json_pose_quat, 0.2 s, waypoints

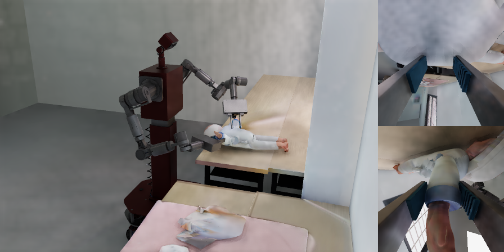R 392 -155 104, 36 93 -12, -93 37 8, 45. L 449 22 126, 24 -57 -79, 92 38 0, 42. Base. Camera 875 -2040 888, -31 89 -34, 94 33 0
{"right": {"position": [0.392, -0.155, 0.104], "rotation": [0.531, -0.397, 0.633, 0.399], "gripper": 0.045}, "left": {"position": [0.449, 0.022, 0.126], "rotation": [0.271, 0.525, 0.787, -0.180], "gripper": 0.042}, "base": [0.000, 0.000, 0.000]}

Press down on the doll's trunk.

{"right": {"position": [0.386, -0.153, 0.103], "rotation": [0.544, -0.377, 0.645, 0.381], "gripper": 0.005}, "left": {"rotation": [0.270, 0.525, 0.787, -0.180], "gripper": 0.040}}
